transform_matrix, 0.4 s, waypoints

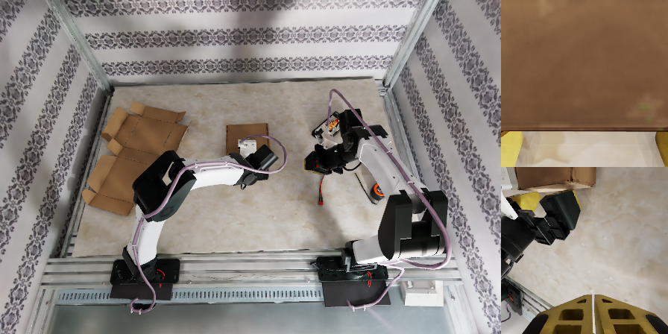R 266 -183 146, 12 60 -79, 4 -80 -60, 0. L 342 4 21, 60 6 -80, 3 -100 -5, 90. Camera -169 -28 936, 49 2 -87, -1 -100 -2
right matrix: 0.992 0.036 0.121 0.266 -0.044 -0.800 0.599 -0.183 0.118 -0.599 -0.792 0.146; gripper: 0.000
left matrix: 0.803 0.028 0.596 0.342 -0.009 -0.998 0.059 0.004 0.596 -0.053 -0.801 0.021; gripper: 0.090

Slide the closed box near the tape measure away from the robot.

right matrix: 0.997 0.005 0.081 0.258 -0.044 -0.800 0.599 -0.183 0.068 -0.600 -0.797 0.139
left matrix: 0.801 0.001 0.598 0.417 -0.010 -1.000 0.014 -0.009 0.598 -0.017 -0.801 0.014
